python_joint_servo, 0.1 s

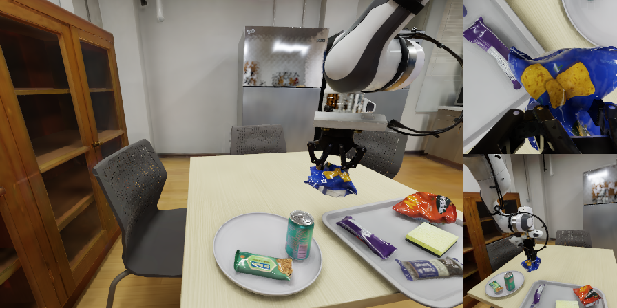R joints -19 26 13 -118 -10 141 40, 581 -57 164, -2 1 -100, 66 75 -1, 43. Camera 196 364 394, 90 -31 -32, -33 -95 0
arm.servo_j([-0.334, 0.451, 0.235, -2.064, -0.169, 2.468, 0.699])
arm.gripper.move(0.043)

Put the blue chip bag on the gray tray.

arm.servo_j([-0.362, 0.383, 0.144, -2.169, -0.117, 2.541, 0.922])
